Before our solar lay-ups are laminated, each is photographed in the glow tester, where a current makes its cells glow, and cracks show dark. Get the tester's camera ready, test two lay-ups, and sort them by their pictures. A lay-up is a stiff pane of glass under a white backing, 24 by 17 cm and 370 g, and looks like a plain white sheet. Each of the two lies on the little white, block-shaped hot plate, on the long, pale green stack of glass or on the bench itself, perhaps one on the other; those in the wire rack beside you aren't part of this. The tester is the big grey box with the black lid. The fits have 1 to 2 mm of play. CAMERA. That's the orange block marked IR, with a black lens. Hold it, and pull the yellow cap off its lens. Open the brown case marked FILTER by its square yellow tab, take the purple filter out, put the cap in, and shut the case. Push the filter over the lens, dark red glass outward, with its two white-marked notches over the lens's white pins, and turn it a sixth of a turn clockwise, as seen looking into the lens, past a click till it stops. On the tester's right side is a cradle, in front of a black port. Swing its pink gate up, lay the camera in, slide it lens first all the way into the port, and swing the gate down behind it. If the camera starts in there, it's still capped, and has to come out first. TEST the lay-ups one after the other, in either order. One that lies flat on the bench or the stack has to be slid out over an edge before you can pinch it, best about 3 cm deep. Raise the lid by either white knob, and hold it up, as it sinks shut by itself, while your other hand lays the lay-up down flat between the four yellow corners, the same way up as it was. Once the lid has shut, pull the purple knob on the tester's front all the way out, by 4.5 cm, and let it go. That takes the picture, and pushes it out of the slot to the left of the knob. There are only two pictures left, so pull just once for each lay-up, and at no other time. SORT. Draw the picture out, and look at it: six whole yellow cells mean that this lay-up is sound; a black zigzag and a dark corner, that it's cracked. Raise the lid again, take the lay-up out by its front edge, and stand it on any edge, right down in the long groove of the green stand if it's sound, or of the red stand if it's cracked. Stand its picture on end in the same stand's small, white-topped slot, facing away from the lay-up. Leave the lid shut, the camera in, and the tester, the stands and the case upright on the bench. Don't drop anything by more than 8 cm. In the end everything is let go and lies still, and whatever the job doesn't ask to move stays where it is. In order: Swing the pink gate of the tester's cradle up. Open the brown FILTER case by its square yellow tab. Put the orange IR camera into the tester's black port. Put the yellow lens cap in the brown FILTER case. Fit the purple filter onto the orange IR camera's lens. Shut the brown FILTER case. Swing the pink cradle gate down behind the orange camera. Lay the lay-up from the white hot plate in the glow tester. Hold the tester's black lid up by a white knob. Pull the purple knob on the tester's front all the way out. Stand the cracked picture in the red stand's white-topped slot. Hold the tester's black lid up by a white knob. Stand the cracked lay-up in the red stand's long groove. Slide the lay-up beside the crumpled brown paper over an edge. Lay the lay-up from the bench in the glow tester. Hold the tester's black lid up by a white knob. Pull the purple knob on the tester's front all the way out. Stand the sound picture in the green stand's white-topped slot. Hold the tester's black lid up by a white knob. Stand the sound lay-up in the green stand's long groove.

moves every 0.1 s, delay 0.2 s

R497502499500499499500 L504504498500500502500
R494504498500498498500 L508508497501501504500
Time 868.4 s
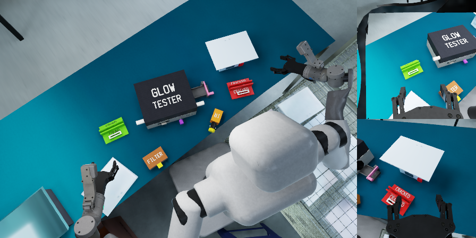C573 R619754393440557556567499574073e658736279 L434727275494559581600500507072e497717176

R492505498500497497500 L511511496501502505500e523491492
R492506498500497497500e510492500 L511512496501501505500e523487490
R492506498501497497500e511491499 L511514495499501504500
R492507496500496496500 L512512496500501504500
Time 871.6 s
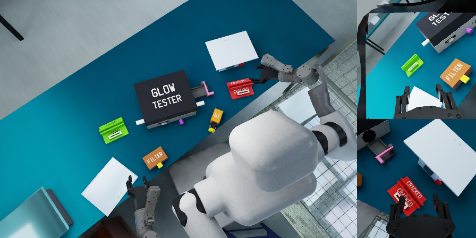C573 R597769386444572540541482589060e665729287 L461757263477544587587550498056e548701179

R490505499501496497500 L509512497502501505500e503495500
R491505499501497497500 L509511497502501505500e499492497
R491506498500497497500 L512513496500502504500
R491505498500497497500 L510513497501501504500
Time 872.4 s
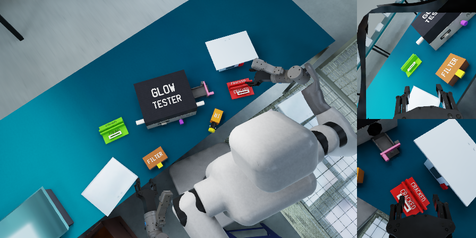C573 R590774384447577536532479592059e666728292 L468765261474538589579561497055e550698179

R489507498501496496500 L508513500502501506500e498503500
R489507497501496496500 L509513500501501506500e496502498
R492504498500497498500 L507509500501501504500
R492504499500497497500 L506509501502501504500
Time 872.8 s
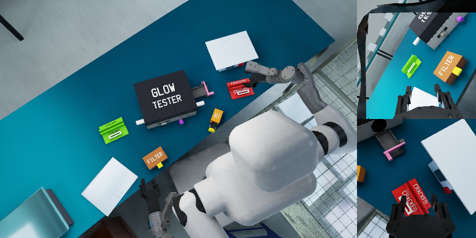C573 R586776383449579533526477594054e666728295 L471770260472535590572569496049e551699180

R490507498500496496500 L505511502502502506500e497509501
R488508497501496496500 L506512503502502507500e496509500
R488507497501496496500 L507513503501502507500
R489506498500496497500 L505511503502501505500
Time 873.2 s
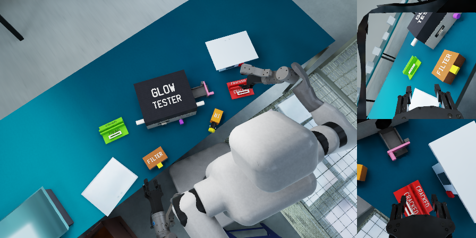C573 R582779382451581531520475595054e665728299 L473774260471531591566575495049e550701180

R489506498500496496493 L504510504502501505493e494508499
R489507498501496496493 L504511504502501507493e491506496
R488507497501495496495 L505512504501502507500
R488508497500495496500 L505513504501502507500
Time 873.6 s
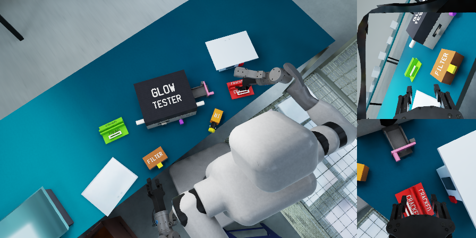C573 R579782381454584529514474596051e664728303 L475778261471527592559580495047e550705181

R490506498500496496500 L503510504502501506500
R490506498500497496500 L503510504502501506500e482504491
R489507498500496496500 L504511504502501507500e476501486
R487507497500495496500 L508514504501503506500
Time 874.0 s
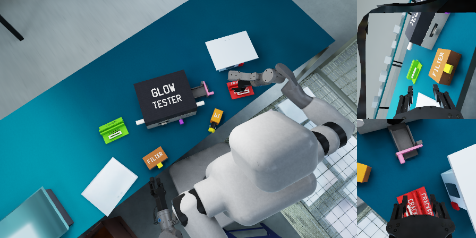C573 R574785380457586527506473596047e661728308 L476783263470521593549587496042e548710182

R486507497501495496500 L507514504501502506500
R488506498501496497500 L504511504501502506500e481506494
R488507497500497497493 L504511504501502506494e475505491
R488507497500496496493 L506513504501503506494
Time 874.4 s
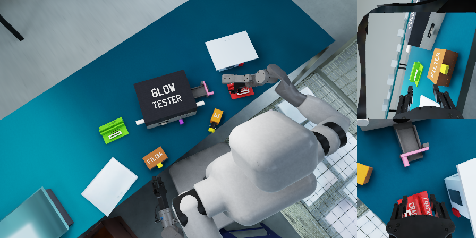C573 R570788379460588525499472596047e658729312 L478787264471517594540591496042e542712180

R486507496500495496495 L506514505501502507500
R487507498500496496500 L505513505501501507500e482511499
R489506498500497497500 L504510504501501506500e480508497
R489506498500496497500 L506511504501503505500
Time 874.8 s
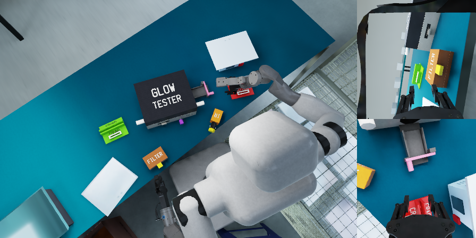C573 R565791377464591523491472596041e654730316 L479792265471512595529596497037e534716178

R489507497500496497500 L505511504501502506500
R488506497501496497500 L504511504501502506500
R490505497500497497500 L504510503501501505500e487510503
R491504498500497497500 L503509503501501505500e486509502
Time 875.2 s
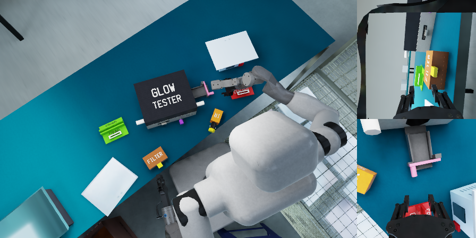C573 R562794376467592522485473595041e651731319 L481795266472509596522598497037e529719179

R492504499500497498500 L505508503501502504500
R493503499 L503506503500501503500
R494503499500498498493e496496509 L502506502500501503493
R494503499501498498493e496495511 L502506502501501503493
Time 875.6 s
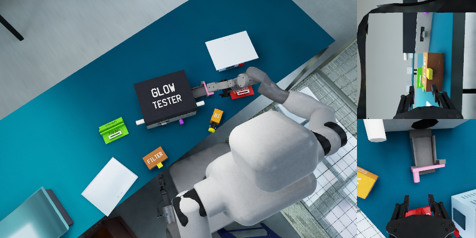C573 R558796375470593520480473594041e647731322 L482799268473505596514599498037e525723180

R495502501501498498495 L502506502501501503500
R497503500 L502505502500501503500
R496502500500499499500 L502504502e492504501
R496502499500499498500 L502504502500501502500e491504501
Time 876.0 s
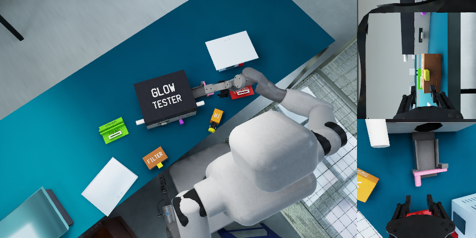C573 R556797374472594520477473594034e646730325 L483801268474504596510600499030e524725182

R495502499 L503504502501501502500
R495501499500499499500 L502504501501501502500
R497501500e499496507 L501503501
R497501500501499499500e499495507 L501503501500500502500
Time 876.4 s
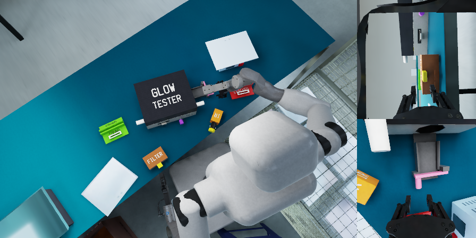C573 R555798374473594519475474593034e644730326 L483802269475502597506600499030e522727183

R499501502 L502502502
R498502501500499499500 L502503502500501501500
R497501501 L502503501
R497501500500498499500 L501503501500501502500
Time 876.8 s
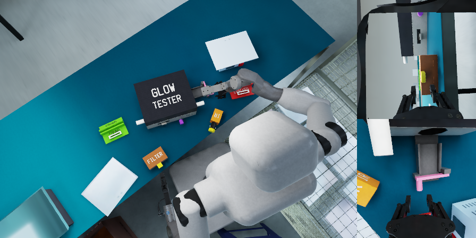C573 R554799374474595519474474593034e643729328 L484803269475502597504600499030e522728184

R497501499 L502503501
R496501499 L501503502501500502500
R496501499500499499500 L501503501
R497502499e497496506 L502503502500500501500e494503501
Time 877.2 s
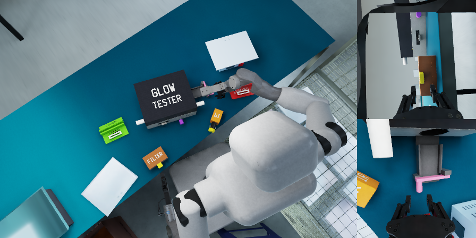C573 R553800374475595519472474592034e642729329 L484804269476501597502600500030e521729184

R498501500 L502502501e494501500
R501500502 L502501501
R501499502
hold
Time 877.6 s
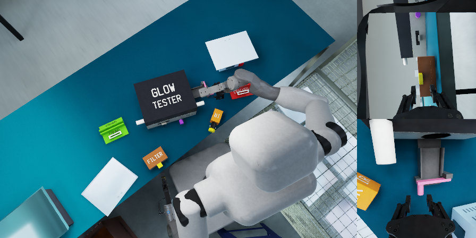C573 R552800373475595518471475592034e641729330 L484805269476500597500600500030e520730185

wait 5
R498506502 L498500504
R497511504 L496499509
R494514503 L495497512
R494514503 L495497513501499501500
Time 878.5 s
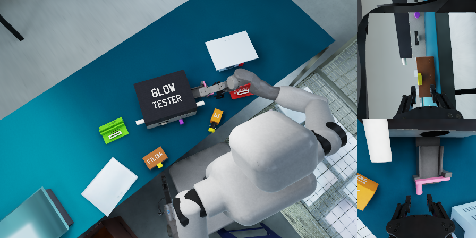C573 R552801374476595519471474592034e640729330 L484805270476501597500600499030e520730185

R495512502 L495497511
R496510501 L495497512
R496509500 L495498513
R497509500 L494498515
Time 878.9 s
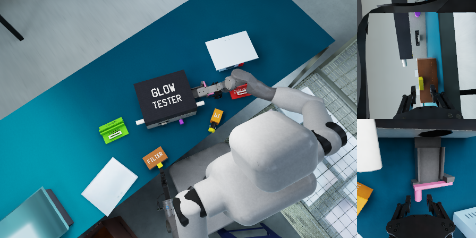C573 R550806376476595519471474592034e638731330 L483805274475500597500600500030e520731186

R498506499 L496498510
R499503498500499500475 L497498508
R498501498500499500475 L498499507
R498501499500499500484 L498498505501500499477
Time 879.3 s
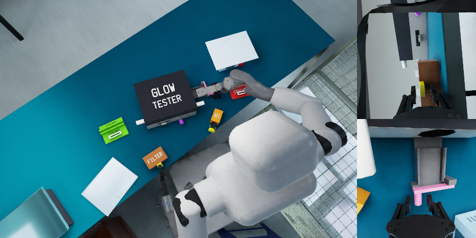C573 R550808376476595519471474592030e636732329 L481805279475500597499600500030e519733187

R498500500500500500495 L499498502501500499478
R498500500500500500495 L500498502501500500487
R498500500501500500495
R498500500501500500504
